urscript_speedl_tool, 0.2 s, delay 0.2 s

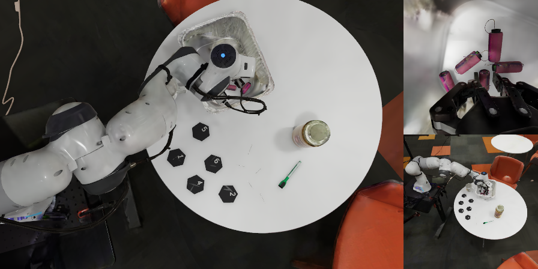R 107 1191 334, 14 98 12, -63 0 78, 34. Camera 1207, 0 100 9, 100 0 0

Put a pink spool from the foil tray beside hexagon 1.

speedl(in_tool([-0.001, 0.002, 0.004, 0.00, 0.02, 0.00]), a=5)
rq_move(159)
